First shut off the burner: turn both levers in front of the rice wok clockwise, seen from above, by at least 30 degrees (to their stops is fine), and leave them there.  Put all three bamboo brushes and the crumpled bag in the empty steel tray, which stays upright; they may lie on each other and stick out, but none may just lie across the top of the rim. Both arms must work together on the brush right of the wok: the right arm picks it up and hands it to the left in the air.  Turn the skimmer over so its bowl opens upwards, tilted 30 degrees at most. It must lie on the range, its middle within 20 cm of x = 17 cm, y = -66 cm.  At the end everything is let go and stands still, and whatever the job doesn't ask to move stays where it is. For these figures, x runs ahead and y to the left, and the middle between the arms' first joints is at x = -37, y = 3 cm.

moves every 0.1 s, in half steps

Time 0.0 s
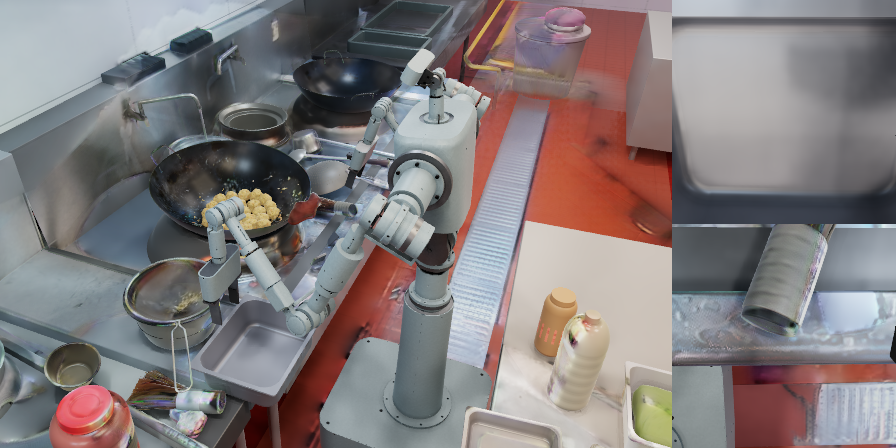C534 R520790748472595511539501592088e598781731 L424789562500600497537503593088e480769534

R499506487500494504500 L519502527503504503500
R493512475499486508500 L540506558506510507500
R495520461498480510500 L568512596509518510500
R493522454499476513500 L588514622512522514500
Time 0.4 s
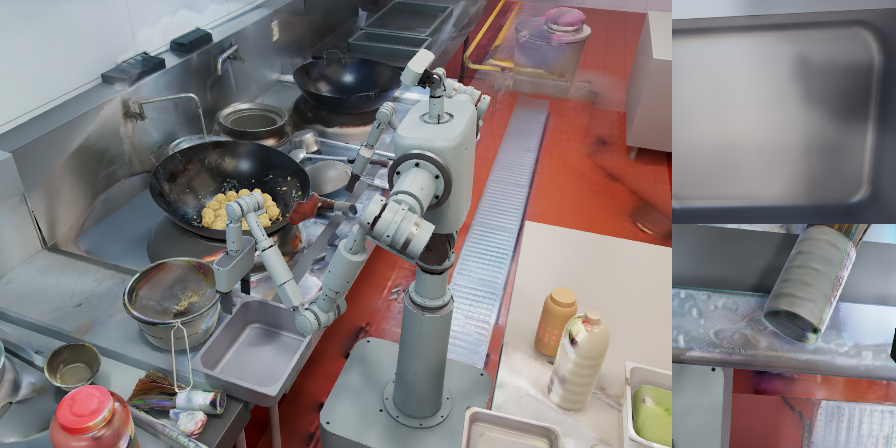C534 R519793743465593508528502596088e606782728 L433789576492600502543502590088e487773538

R494528443500470515500 L598516633513524514500
R493532434499466517500 L598516633513524514500
R495536429499464517500e592496482 L599520631512524514500
R497538429499464517500e592490487 L600524629512524514500
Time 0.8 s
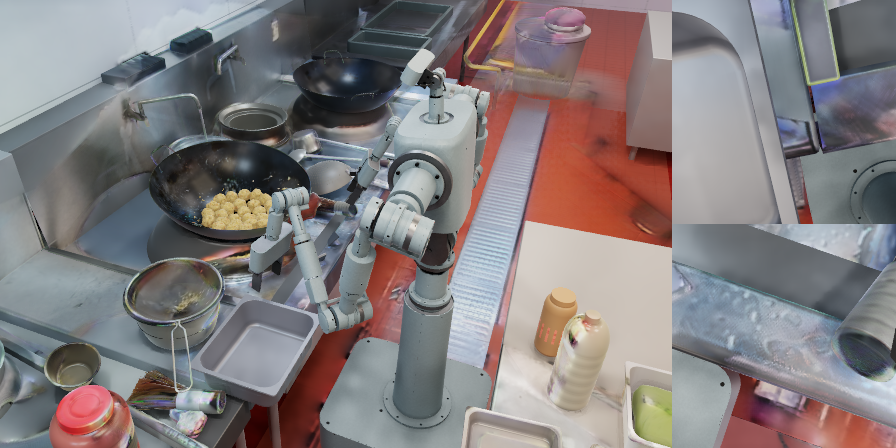C534 R517798729452587498501503600088e623782723 L451792604481597513557500582088e500779545

R498538432499464517500 L600530629511524511500
R497536431497466516500 L600534627511524511500
R496538433497466516500 L601538625511526511500
R493536434499466517500 L602542623509526508500e538508512
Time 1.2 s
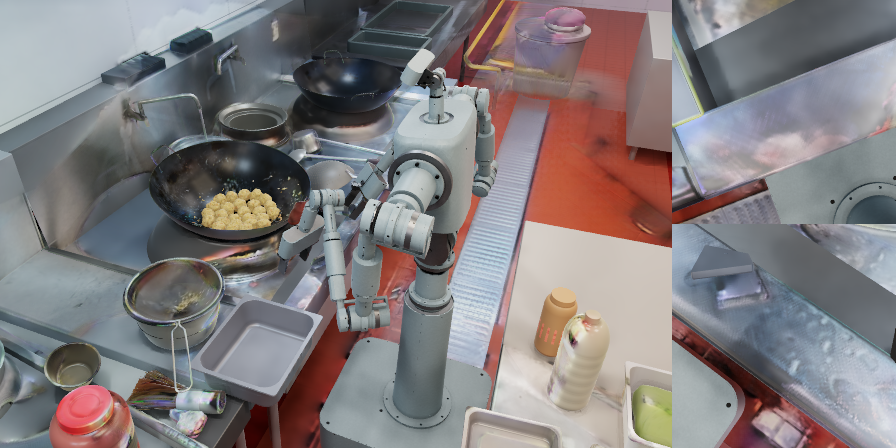C534 R515805714442580484473500596088e638780720 L469798631475594525570500571088e511782549

R491538450500476511492 L600544623509524508500e539506516
R484538465498486506492 L598544622511524509500
R478534475498492504487 L587552613508520506492
R478532480498494504489 L571558604505516504492
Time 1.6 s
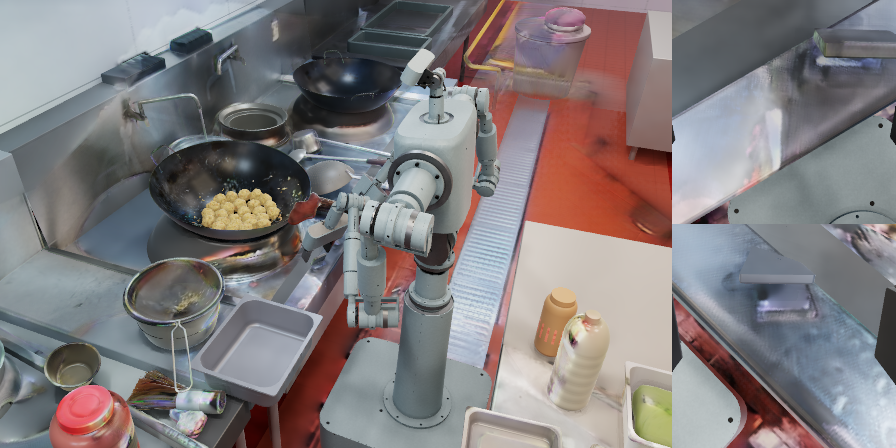C534 R513813707441577477462499592074e641779719 L486808656473589535580500560082e518782553

R479526487499498502487 L545552573502508501487e542498529
R480526491498500499490 L524544547501504498489e542498524
R484514496 L515526521
R493504501 L513510505
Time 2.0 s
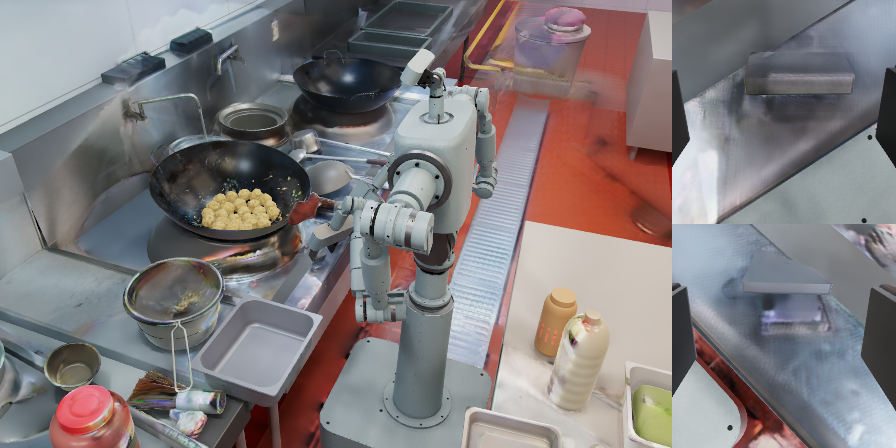C534 R510817705441577476461499592064e639780718 L489814664473589537581500558072e523782557

R497500503 L510502502
L510502502
L510502502
L510504502
L506502500
L504500500
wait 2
R489512495 L497516507
R478524491 L495530513
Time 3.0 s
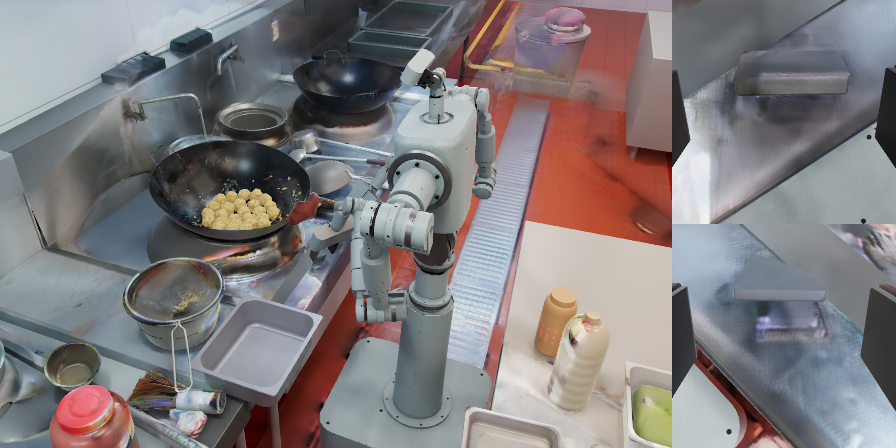C534 R508818705441577476461499592064e638780717 L489817665473589537581500558072e523782557

R471532488 L493538517
R467534486 L492542518e514498508
R471530488 L494536515e516498509
R474526489 L497532512
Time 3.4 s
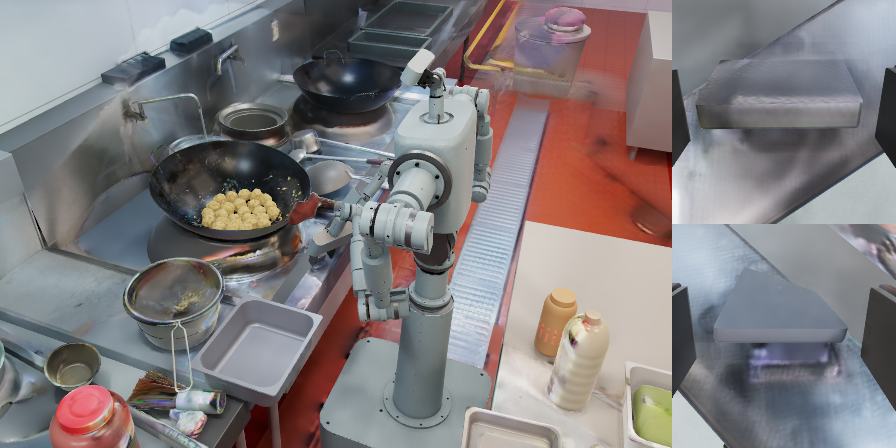C534 R502825703441577476461500592064e633782715 L488825669474589537582500558072e525782558

R487514495500500500495 L495516507500498500495
R497502497500500500495 L497504501500500500495
R500500500500500500489 L500500500500500500489
R500500500500500500489 L500500500500500500489
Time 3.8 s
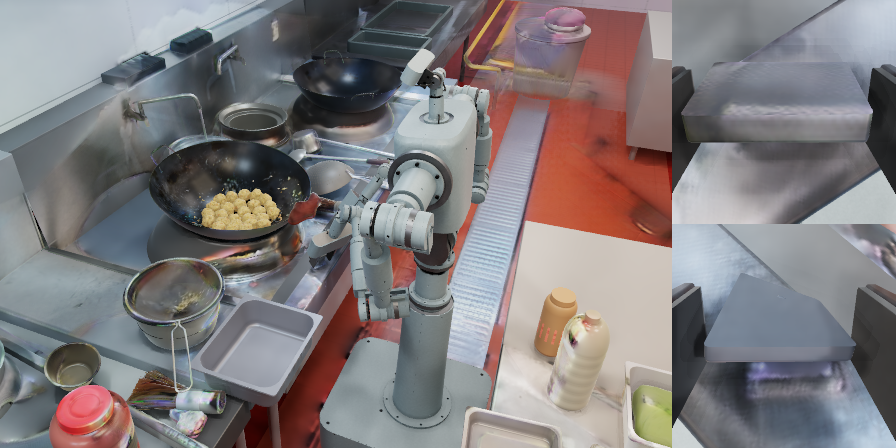C534 R501826702441577476461500592053e632783714 L488826669474589537581500558061e525782558

R500500500500500500489 L500500500500500500489
R500500500500500500489 L500500500500500500489
R500500500500500500489 L500500500500500500489
R500500500500500500489 L500500500500500500489
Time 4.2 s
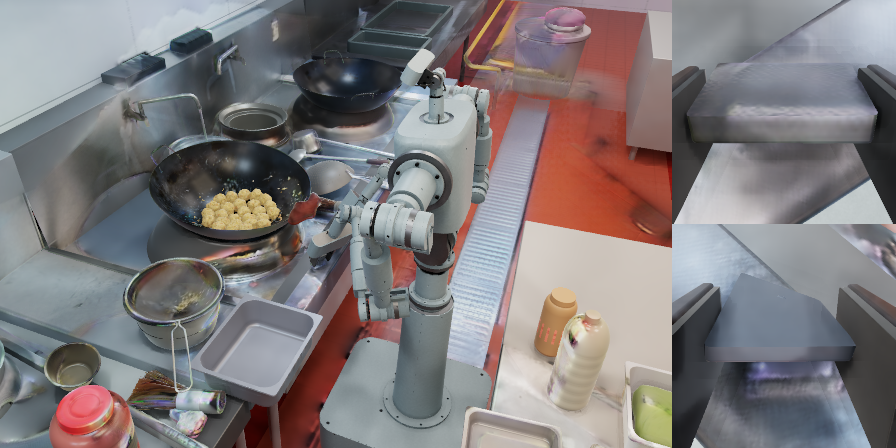C534 R501826702441577476461500592041e632783714 L488826669473589537581500558052e525782558

R500500500500500500489 L500500500500500500495
R500500500500500500495 L500500500500500500495
R500500500500500500495 L500500500500500500495
R501500498500514500495 L500500500500514500505
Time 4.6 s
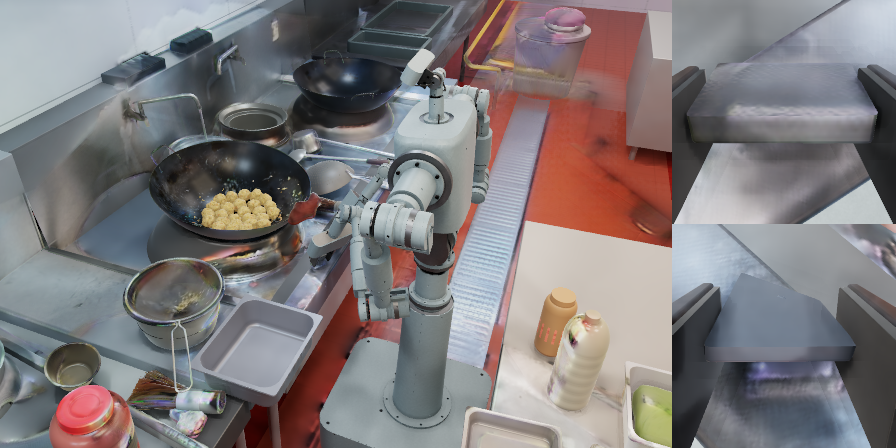C534 R501826702440577477463499593041e633782712 L488826669474589537582500557052e524782558

R502500496500528500505 L498500499500528500500
R503500493500538500500 L494500498500538500500
R504500491500544500500 L493500497500544500500
R503500488499546502500 L491500496499546502500e458496482
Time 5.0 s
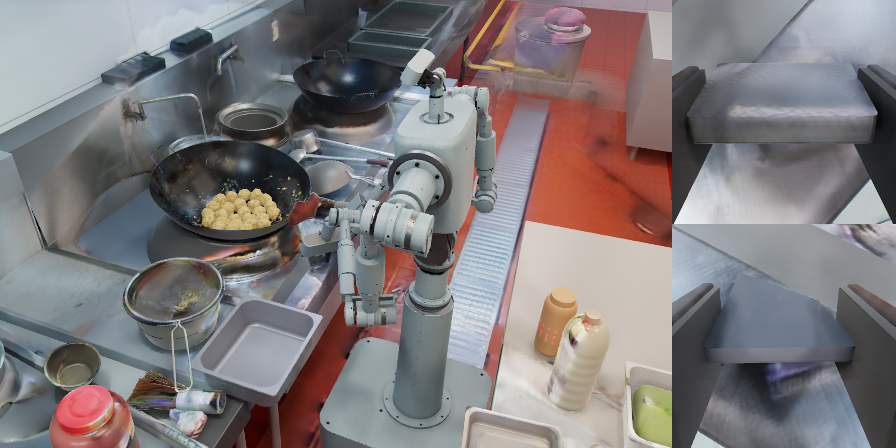C534 R501826701436577496492499600041e636781694 L487826669486589543595500531052e514781553

R503500488499546502500 L491498496499546502500e462494488
R504500486498544499500 L492498499500546500500
R500498489498544499500 L492500499500546500500
R500500489498536499500 L492500499500536500500
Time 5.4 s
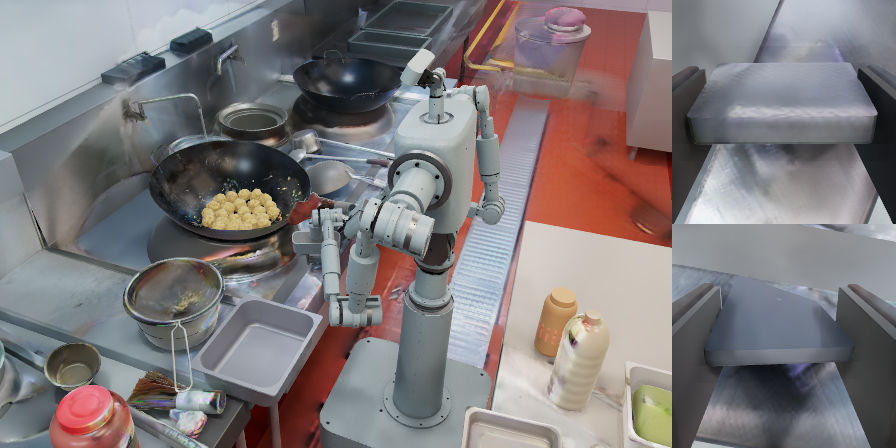C534 R501826700438577516524499597041e635776669 L485826669501589545600500498052e505779551

R500500489498526499500 L494498500499526502500e481492503
R500498496499514502526e498496490 L496498500499512502522e500498504
R500500496499504502526e506508518 L499498502502504501522
R500500500500498500512 L500500500500500500510
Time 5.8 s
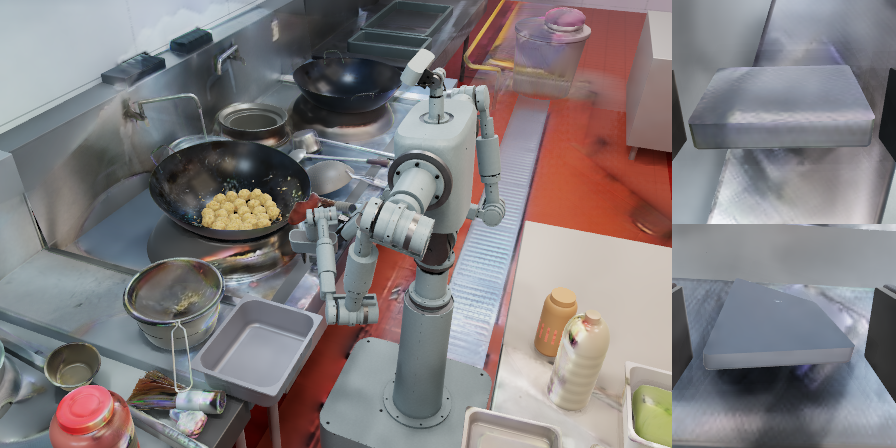C534 R501826699439576522533499594067e634774664 L485826669504589545599501489074e502778552

hold
hold
hold
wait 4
R515482495 L497474486
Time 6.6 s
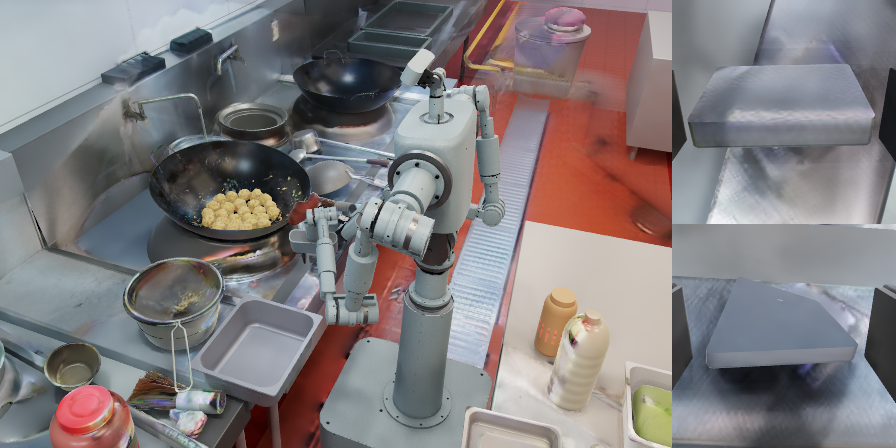C534 R502825699439576522533500594067e635774664 L485825669504590544599501489074e502778551

R530464491 L496446472
R535456489 L490442461501496498500
R535452489e530498517 L483446454497492497500
R528456501497504497500e512510527 L463458423490482493500e503504484
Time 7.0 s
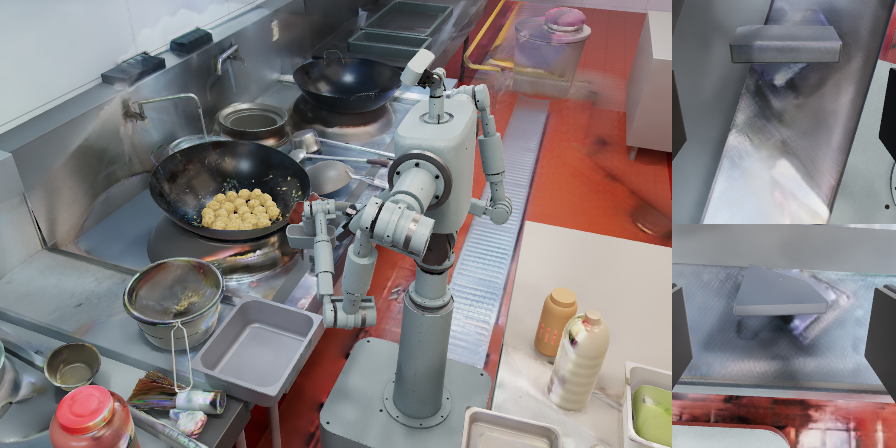C534 R509816697440577521533500594067e639772664 L483814659504591542600498494074e501779548

R520460515496506494500 L447464399486472492500e501506477
R507464535493508491500 L439466383482464490500
R500470552490510487500e425534529 L435464372483462489500
R495474583487516484500e396546556 L433464370486464487500
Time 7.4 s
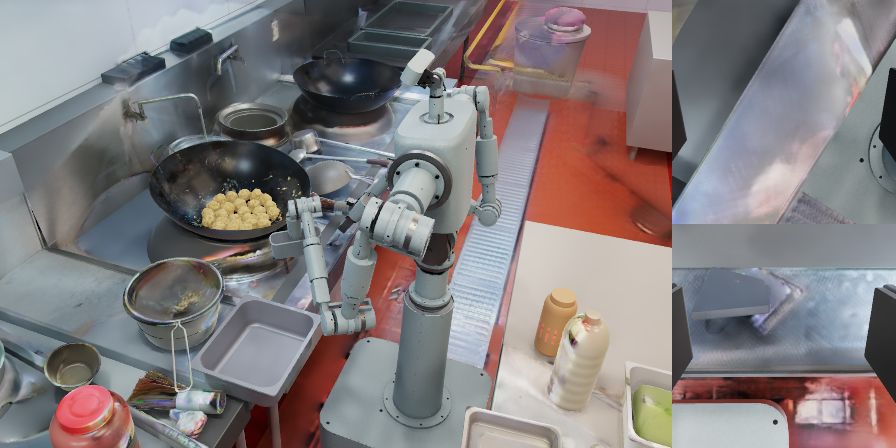C534 R512811705450584519540503592067e628777669 L470807633502595531597491521074e499779542

R499480606487520479500 L432466367484464487500
R502486614488520477509 L432468369487464486500
R508490610488520477509e388526591 L432470369490464487500
R510492609489520480507e403520607 L434474363492464488500
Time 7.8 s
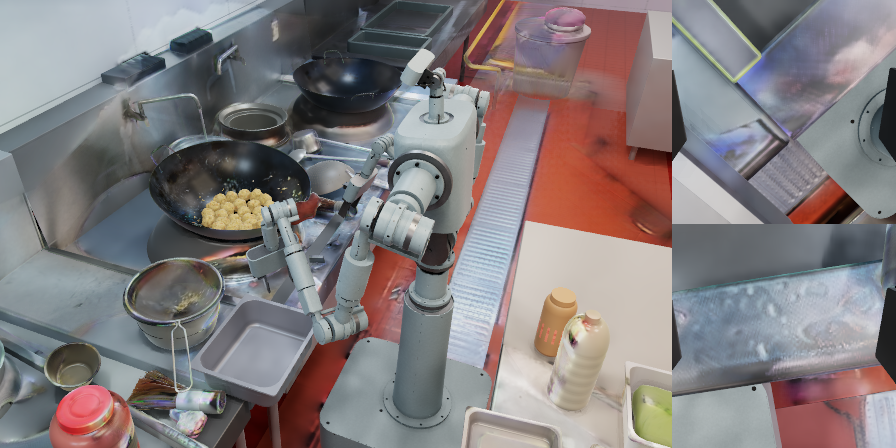C534 R514809727468593517553503585077e604783683 L457800604506597523587484547074e496778534

R512494609491518479505 L436478364495466487500
R515496593491516481500 L437482361498464488500
R512494583492514483500 L438484359500464489500
R511498561495510487500 L443486357504464491500
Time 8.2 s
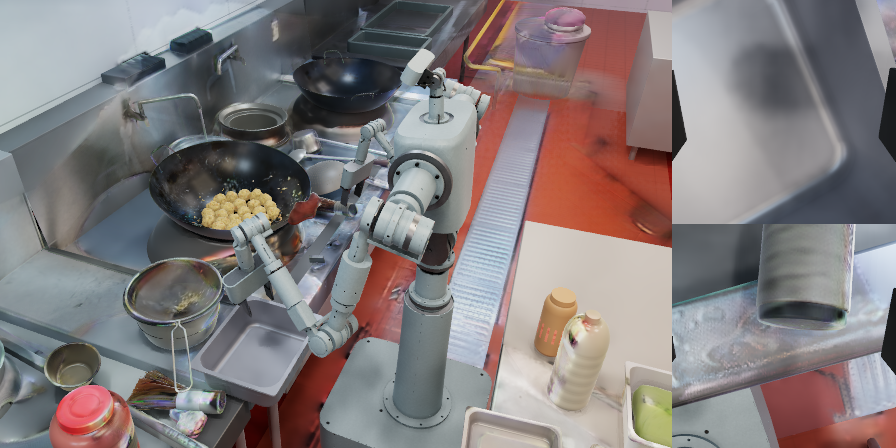C534 R517808746483598513563500578081e590784699 L444796575508597524570477568074e494777522

R507496546497508492500 L445488357507462494500e512498451
R504498521498504495500 L450492355512462498500e524502454
R499498508 L455494355515462500500
L461500351518462503500
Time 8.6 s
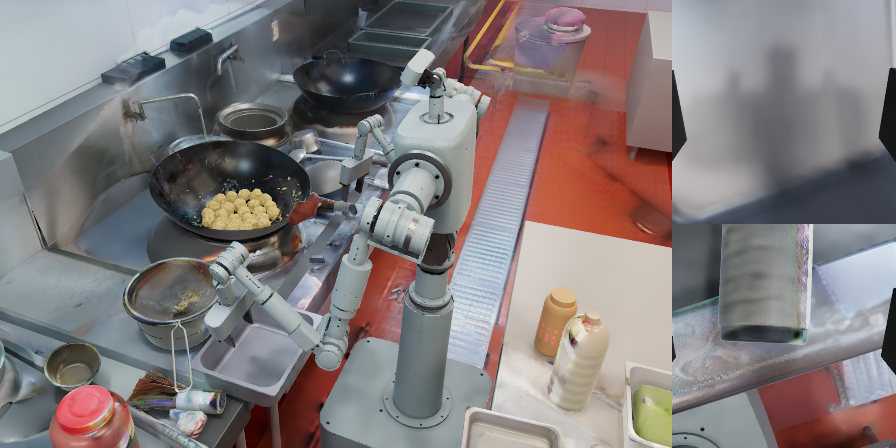C534 R518808750487598512565499576081e587783703 L434795545501594535549469581074e499777512

Re507502509 L462504349521460507500
Re507502509 L463524352527458509500
L462538358529458512500e552510485
L470558385528462512500e547512502
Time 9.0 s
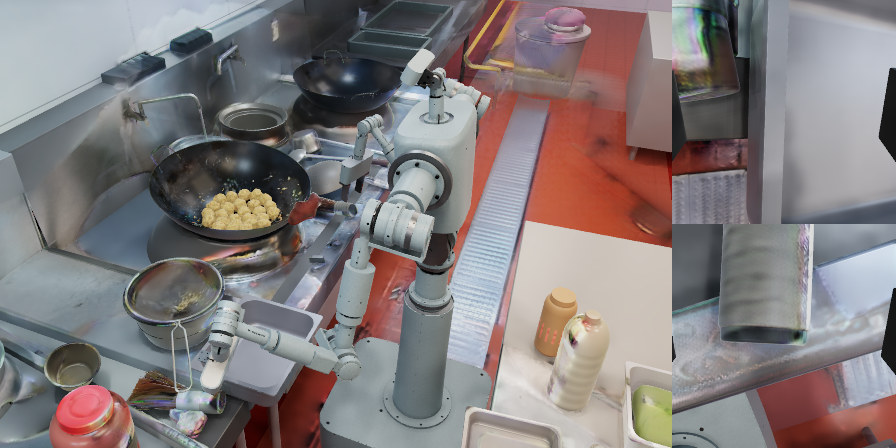C534 R518808750487598512565499576081e587783704 L425800515481584551528455585074e509779505

L474572417527466509500
L486562451517478505500
L492546473509488504500
L498524490506496502500
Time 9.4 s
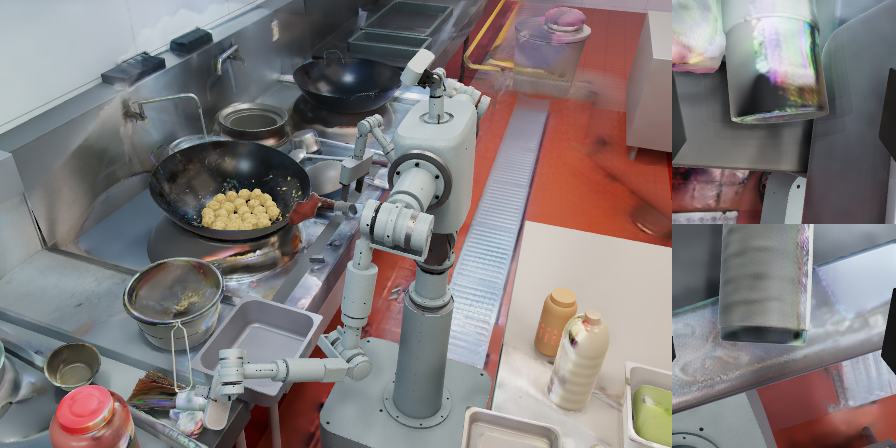C534 R518808750487598512565499576081e587783704 L422811505470577556518447583074e514780506

L501508498
hold
hold
L495518513499500497500
L491536527
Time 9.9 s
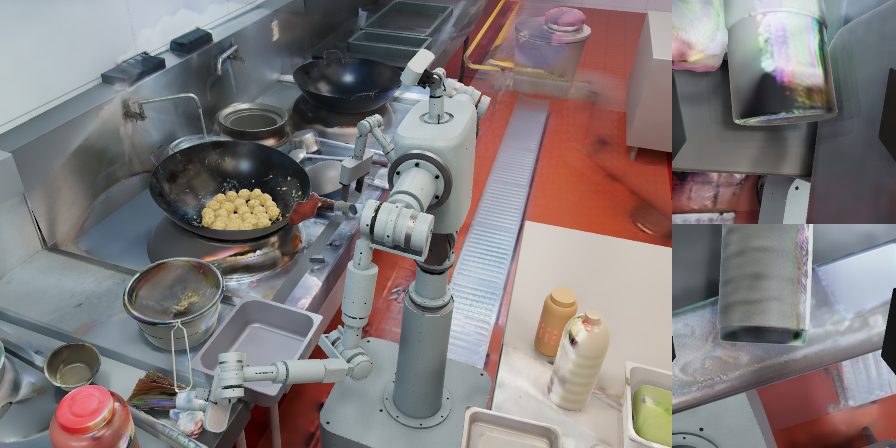C534 R518808750487598512565499576081e587783704 L421814507470577557518446582074e515781507

L490544535502502496500
L489548537500504494500
L488544534500504496500
L489536530502502496500
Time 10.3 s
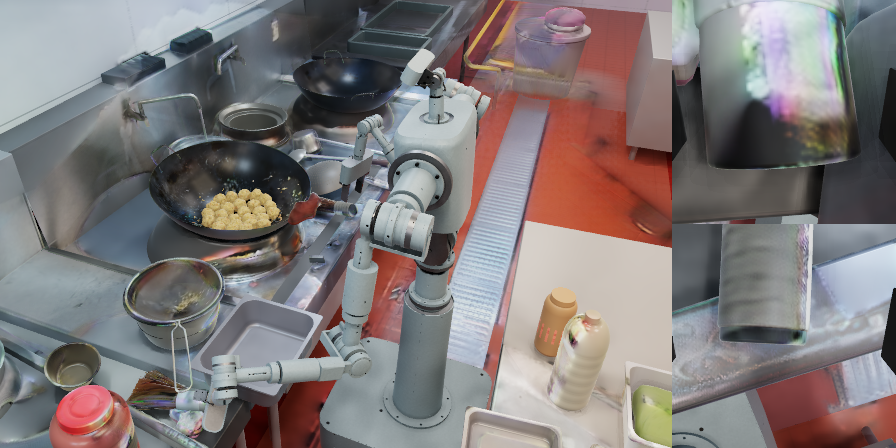C534 R518808750487598512565499576081e587783704 L419824514474577557518445582074e514781510

L496520516501500498460
L498504506500500500460
L500500500500500500460
L500500500500500500460
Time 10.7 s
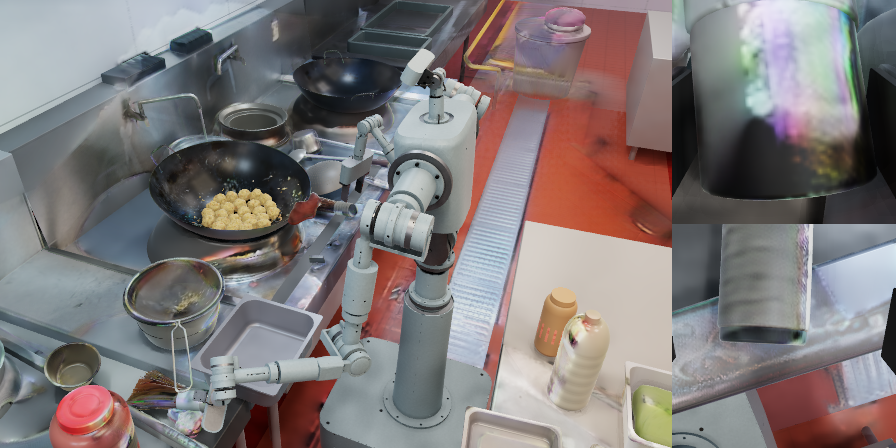C534 R518808750487598512565499576081e587783704 L418825515474578558517445582061e514781511

L500500500500500500460
hold
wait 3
L504488500501510503490
L510474498500520504490
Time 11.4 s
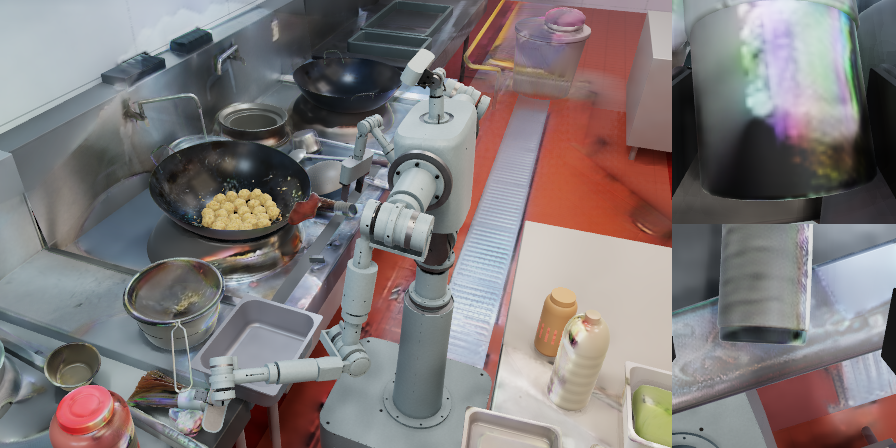C534 R518808750487598512565499576081e587783704 L419824515477577559521445581061e514781509

L511466479500522511490
L514464462500522515490
L524464423499520519490
L533460392497520523490
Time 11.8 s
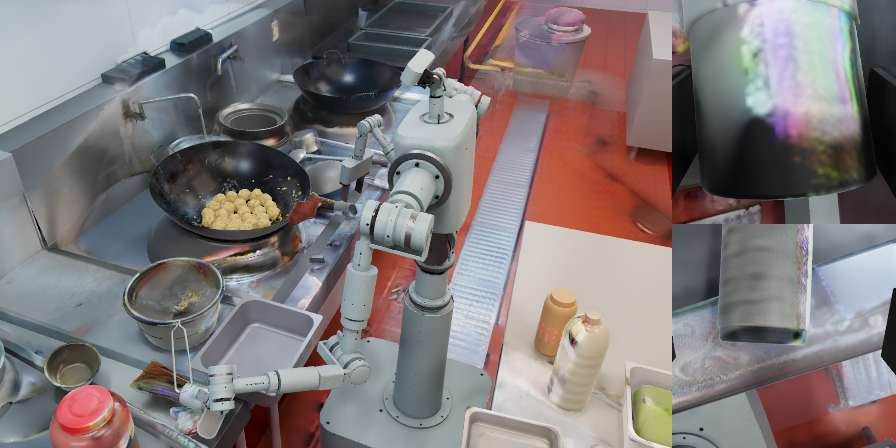C534 R518808750487598512565499576081e587783704 L423816504477574563542449575061e514778499

L546468381490518513490
L559478382487518505490
L568482385486518498490
L574482388483518495490
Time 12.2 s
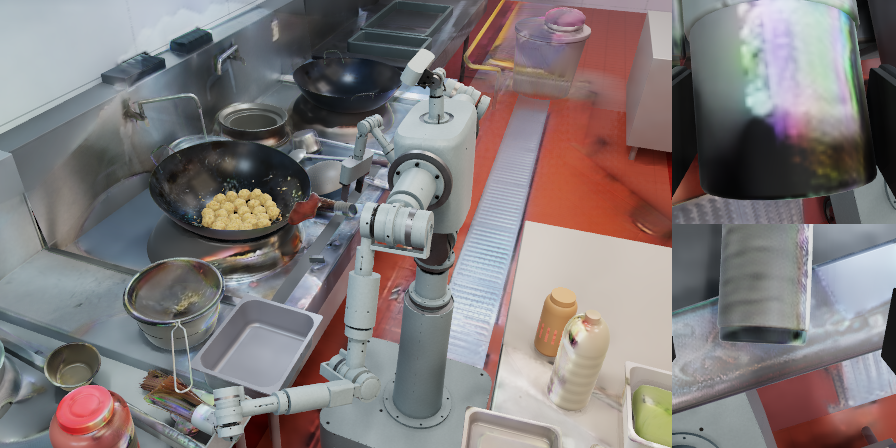C534 R518808750487598512565499576081e587783704 L437812480484579559554457573061e518772483

L579478395482520492490
L584476399482522492490
L584464405484526496490
L582454413488528497490
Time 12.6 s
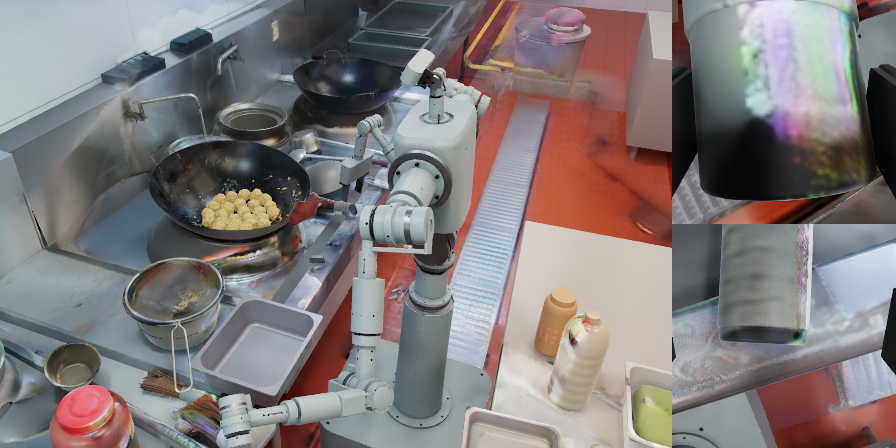C534 R518808750487598512565499576081e587783704 L454805460497586551565463567061e524764469

L559446447492530503490
L537442479498532510490
L509442534499540519490
L491444577499546523490
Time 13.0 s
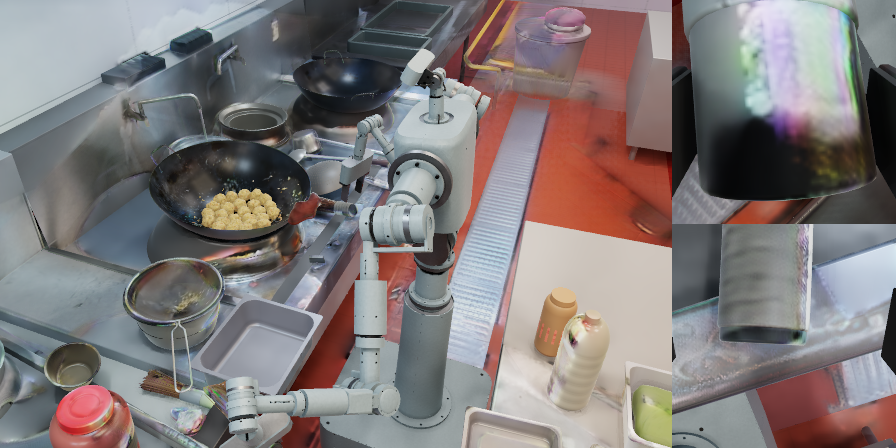C534 R518808750487598512565499576081e587783704 L460793460503588548584472547061e525761464

L475458606499546523490
L467470619498542521490e470526535
L462482625496540520490e466528540
L458490625496538520490
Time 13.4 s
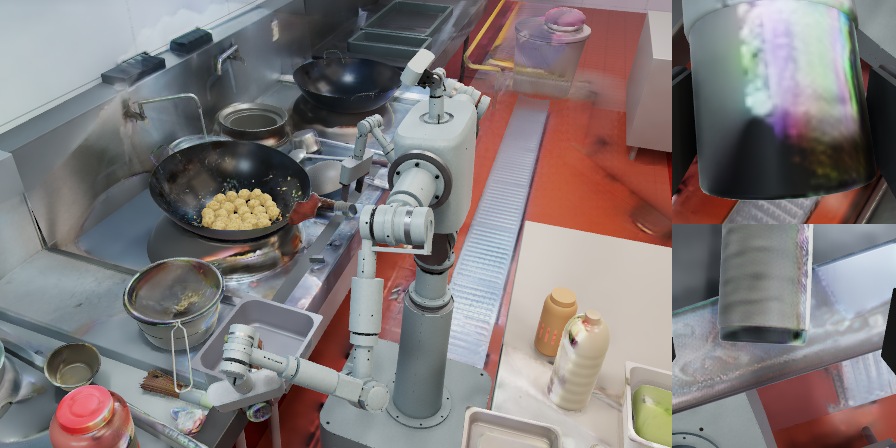C534 R518808750487598512565499576081e587783704 L453787485504589544597486519061e520765470

L460498626497534518490
L460504626497532518490
L460516624497530518490
L461526623497530516490
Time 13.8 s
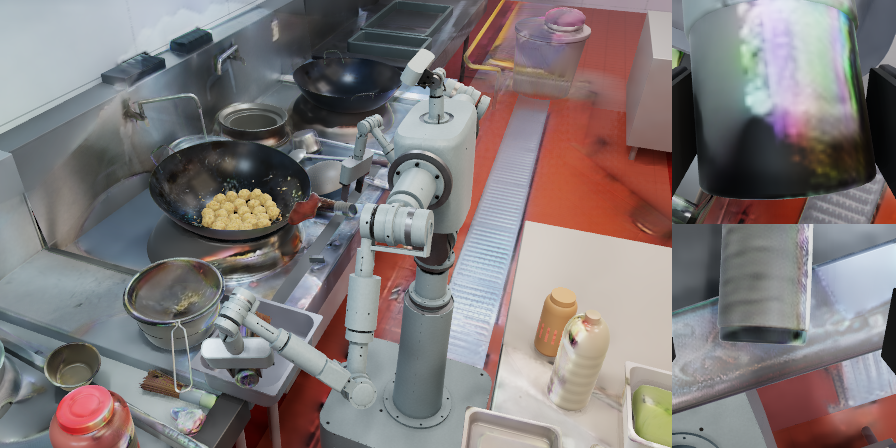C534 R518808750487598512565499576081e587783704 L444790511502591541600500497061e515768476

L462542610497526516490e479524545
L460554600497522516490e486526548
L470548570500516511490
L483538541500510506490
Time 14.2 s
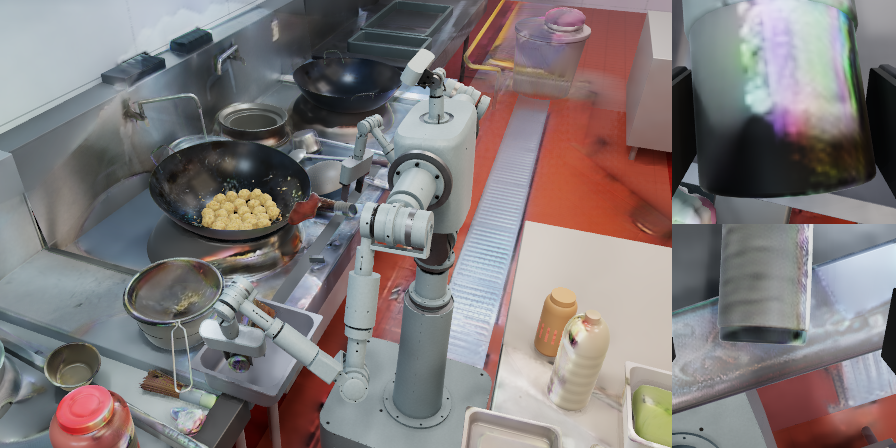C534 R518808750487598512565499576081e587783704 L437799529498592540598510482061e512772483

L493520517
L500506504
hold
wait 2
R494522498 L503520499
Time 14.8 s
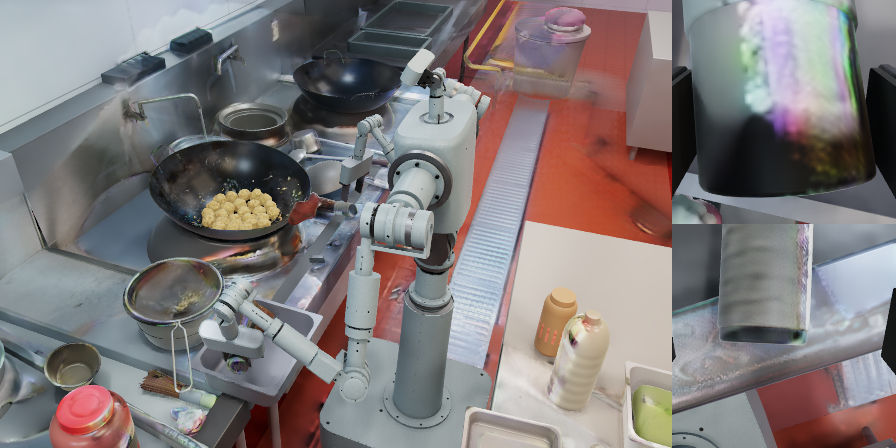C534 R518808751487598513565499576081e587783704 L436801530498592539598511481061e513773484

R490546498500504500500 L506540496
R491554496 L509554495
R491554496 L505560498
R492552499 L504548500
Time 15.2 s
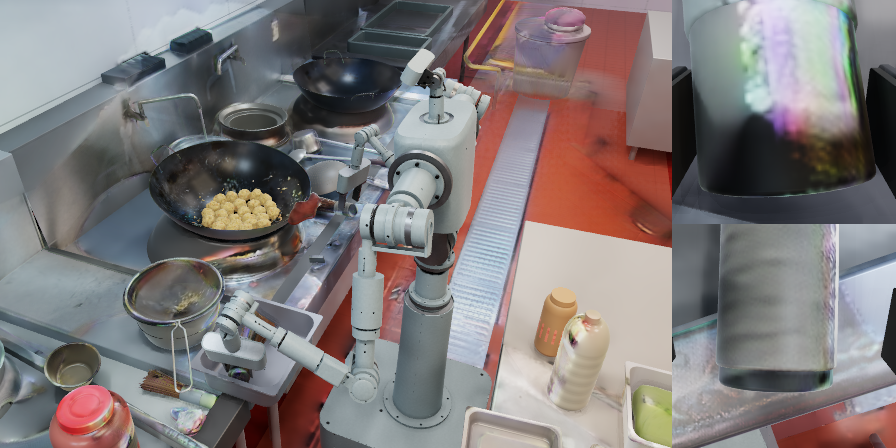C534 R515819750487598513566499575081e590784701 L437812529498592539598511481061e518774485

R493548501 L503536499
R495544502 L500530500e511510515
R497538503 L502528501e510510517
R499522502498502499460 L501514503500500500514
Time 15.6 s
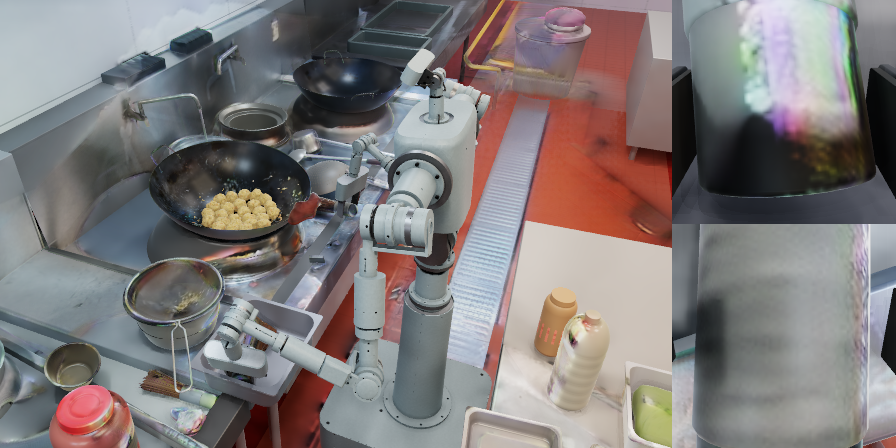C534 R514827751487598513566499575073e592784700 L437818529498592539598510481062e520776487

R501506498500502500460 L500504500500500500511
R500500500500500500460 L500500500500500500507
R500500500500500500460
R500500500500500500460
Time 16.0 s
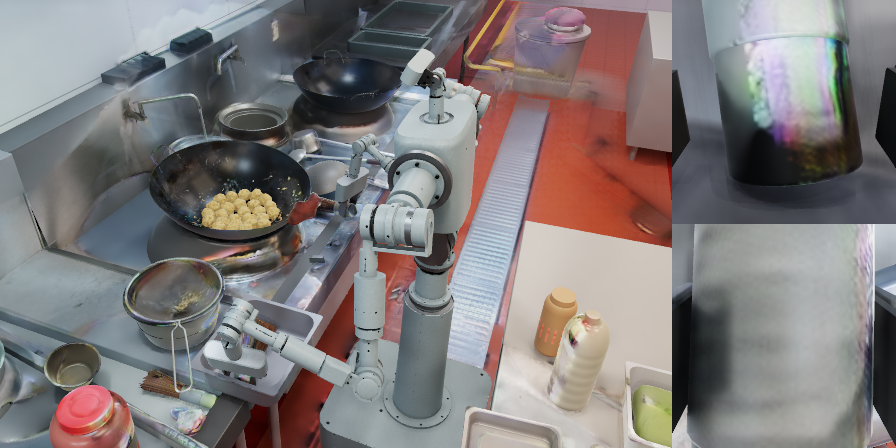C534 R514828751487598513566499575053e593784699 L437818529498592539598511481072e520776487

R500500500500500500460
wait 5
R513486490497494497490 L500478489
R527472481495488496490 L500454478
R552462496499478502490 L499442478
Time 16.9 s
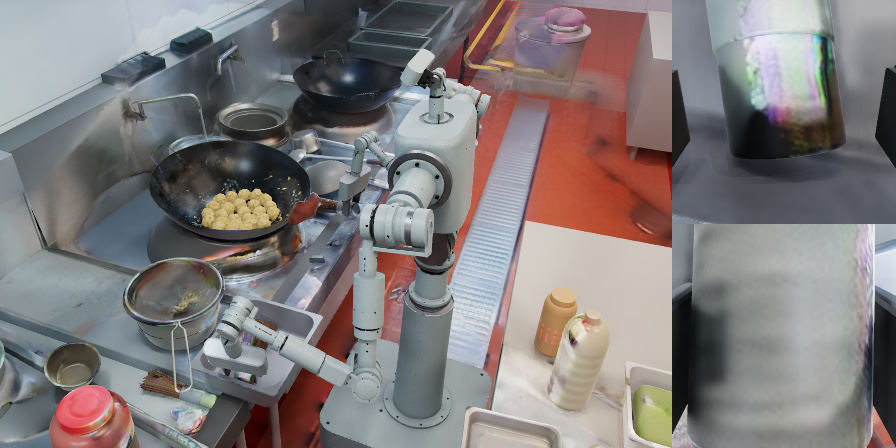C534 R518824748488599509561500580053e596784701 L438812527498592540598510481072e519775486

R575460512503470508490 L501438483500502500500
R604456520502456510490 L505454513499504497500
R620452518502442512490 L509470541496506494500
R620454514502436512490 L518478581496510490500e452508543
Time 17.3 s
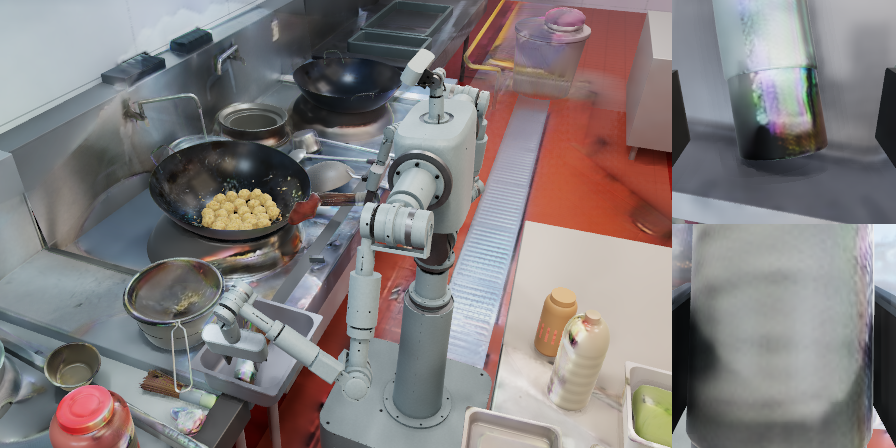C534 R539814750477597503527503596053e618784708 L440804532504593538597505478072e512774487

R615458505501432509490e644470561 L524478608495512487500e441512562
R598460494499432508490e632462558 L529476627495514487500
R588464483499432508490 L533476633494514489500
R559468462498432510490 L536474635493514491500
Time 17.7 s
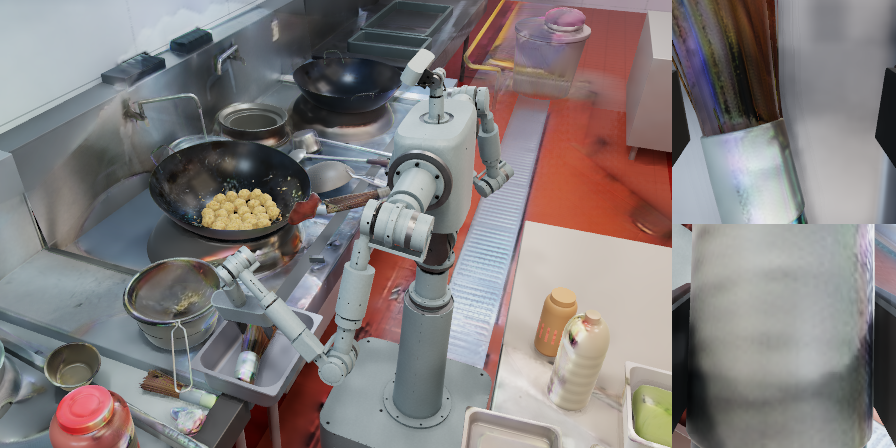C534 R558806747472595488475505597053e641778719 L447799558516593532595494469072e500776501

R541472450497432507490 L540472632494514493500
R501476426498434504490 L544470632495512496504
R468480411499436502490 L549470631494510498500
R434480400501446503490e423518554 L551468630494510500509e480500615
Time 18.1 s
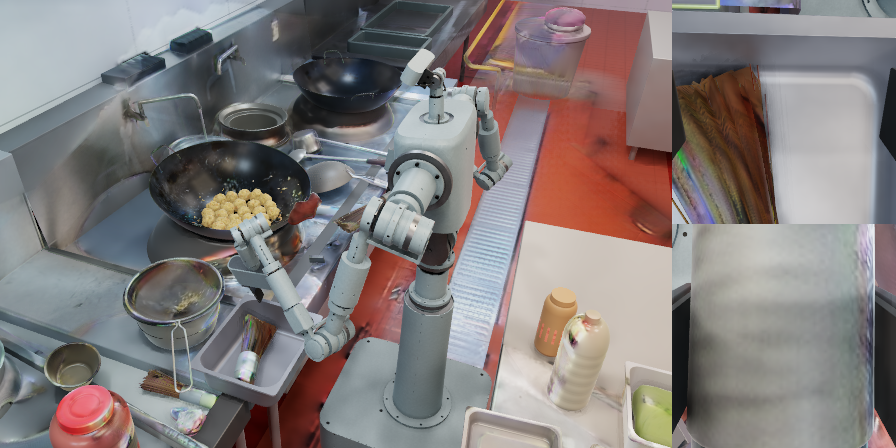C534 R557802731479594474433506574053e640776727 L457794585522594526592489462078e491776522

R417482400502460501490e394524540 L555466627495510502508e485496617
R409486401504468502490 L557466626495510507500
R405486401503474503490 L560466625495508507500
R403488400503480503490 L563464624496508509500
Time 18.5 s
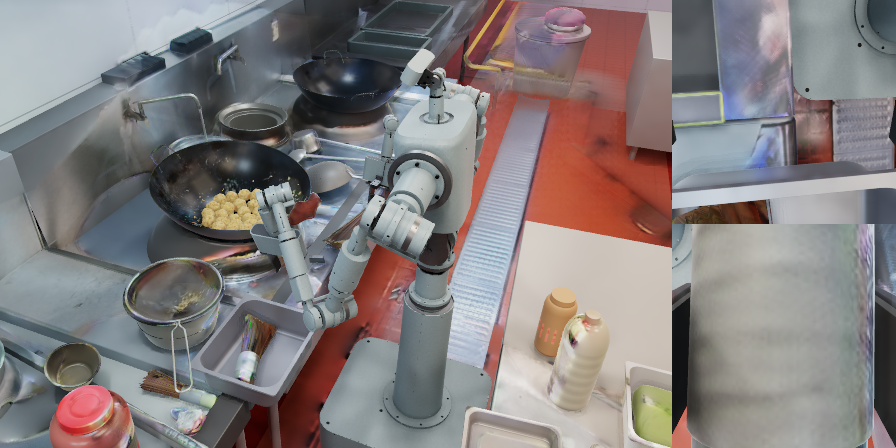C534 R539799710485595473418503558053e616782729 L469787611519596520590491458083e489774545

R402490402503484503490 L563464622496508509500
R401490400503488503490 L565464619495506511500
R403490400504490502490 L566464617497506512500e485458587
R409490403504490502490 L561466608498506510500e476454572
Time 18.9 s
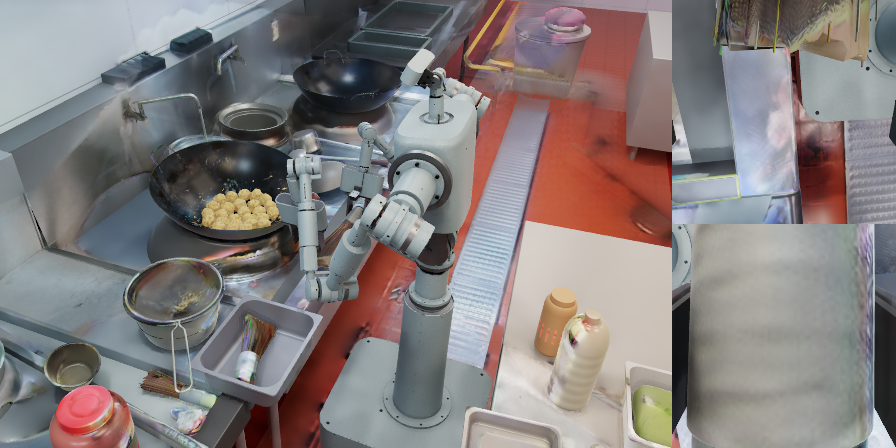C534 R519798690486596474414501551053e592783721 L483780636513598517589496455083e489767565

R413492409503492503490 L552470594495506511500
R435494433 L538478570499504508500
R459494454e454490485 L525484548500502504500
R481498479e477494499 L511492520e480480511
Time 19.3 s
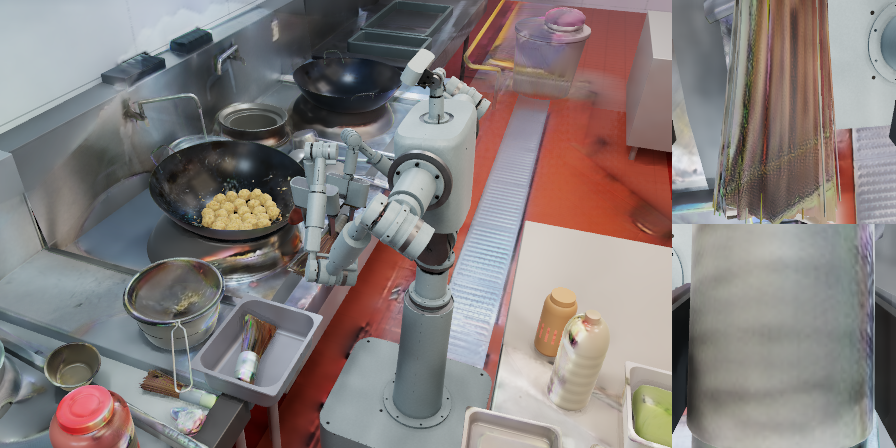C534 R507797678485596474413500548053e579782714 L490776649509598515588500453083e488761575

R493498495 L504496506e477486497
L496500498
hold
hold
L502528505
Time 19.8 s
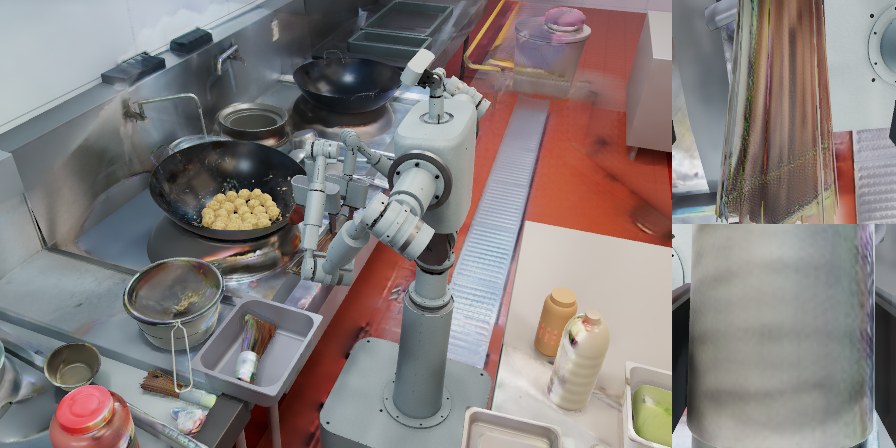C534 R507797677486596474413500548053e579781714 L490777650508598516588500453083e486760574

L505556509499502502500
L506574507
L507580509498502499500e499520467
L506570507e499516471
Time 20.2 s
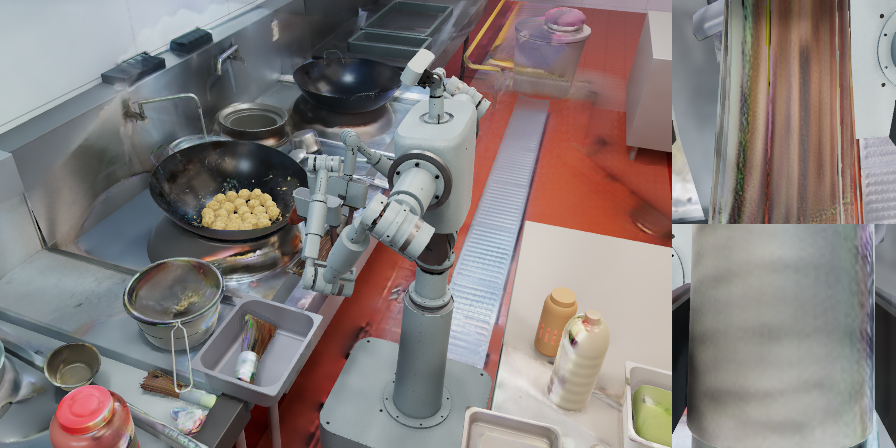C534 R507797677486596474412500548053e579781714 L491791652508598515588500452083e486764569

L503558503
L504532502500502500460
L503510499500502500460
L500500500500500500460
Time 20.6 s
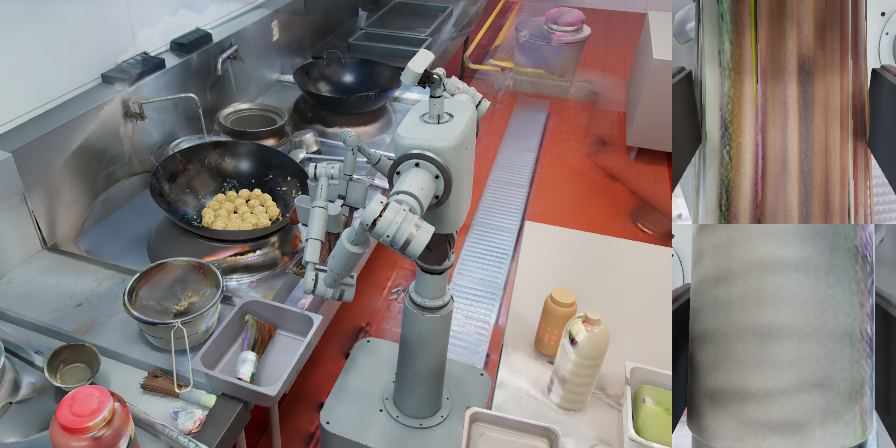C534 R507797677486596474412500548053e579781714 L492797652508599515587500451062e487765566

L500500500500500500460
L500500500500500500460
L500500500500500500460
hold
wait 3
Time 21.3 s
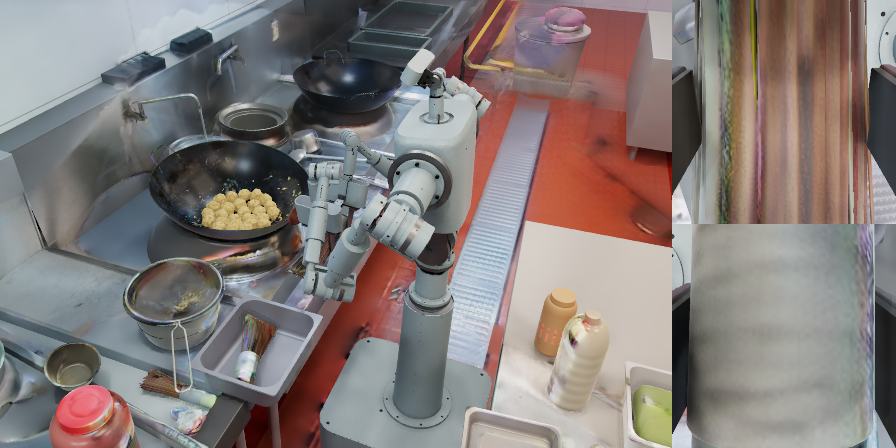C534 R507797677486596474412500548053e579781714 L492797652508599515587500451061e487765566

R500500500500498500520
R500500500500498500520
R500500500500500500515
hold
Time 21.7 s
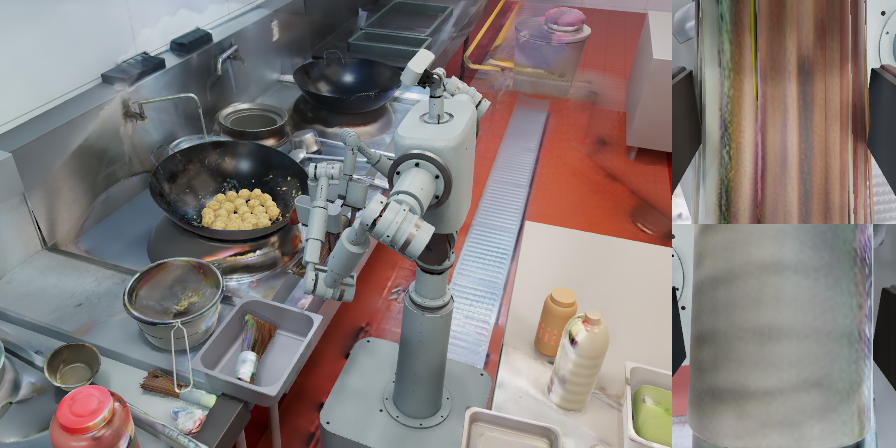C534 R507797677486596474412500548072e578781715 L492797652508599515587500451061e487765566

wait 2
R503474508 L486496477
R507450514 L474492454
R510458524504496500500 L460488435
R515478530507490499500 L452484423498498499490
